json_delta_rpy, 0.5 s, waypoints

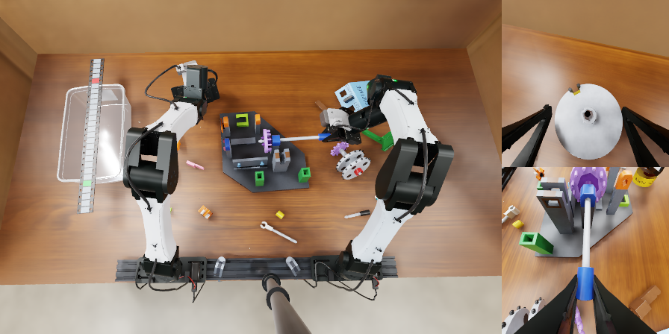R 374 -208 104, -6 64 -77, 100 7 -1, 20. L 580 205 51, 70 19 -69, 27 -96 1, 98. Camera 29 18 894, 30 0 -95, -1 -100 -1

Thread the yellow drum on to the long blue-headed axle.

{"right": {"position": {"x": 0.1, "y": 0.5, "z": -0.2}, "rotation": {"roll": -0.4, "pitch": 0.0, "yaw": -0.2}, "grip": 0.15}, "left": {"position": {"x": 0.2, "y": -3.0, "z": -2.4}, "rotation": {"roll": -0.2, "pitch": 0.3, "yaw": -1.4}}}
